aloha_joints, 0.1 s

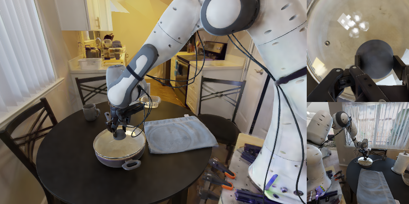R joints 18 37 -6 -106 6 146 16, 642 130 128, 5 0 -100, 11 99 1, 54. Camera 131 569 598, 52 -75 -41, -82 -57 0
[0.311, 0.646, -0.113, -1.854, 0.103, 2.549, 0.274, 0.61]

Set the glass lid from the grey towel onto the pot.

[0.310, 0.659, -0.110, -1.851, 0.104, 2.558, 0.271, 0.16]
